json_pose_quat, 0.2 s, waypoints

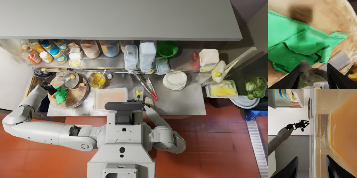R 344 12 119, 35 94 1, 0 1 -100, 43. L 451 777 176, 27 13 -95, 66 70 28, 41. Camera 28 -48 1410, 33 0 -94, 0 -100 0
{"right": {"position": [0.344, 0.012, 0.119], "rotation": [0.699, -0.694, 0.126, -0.123], "gripper": 0.043}, "left": {"position": [0.451, 0.777, 0.176], "rotation": [0.102, 0.370, 0.917, 0.111], "gripper": 0.041}}

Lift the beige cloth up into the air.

{"right": {"position": [0.342, 0.007, 0.119], "rotation": [0.698, -0.694, 0.126, -0.123], "gripper": 0.039}, "left": {"position": [0.450, 0.776, 0.183], "rotation": [0.101, 0.370, 0.917, 0.110], "gripper": 0.042}}
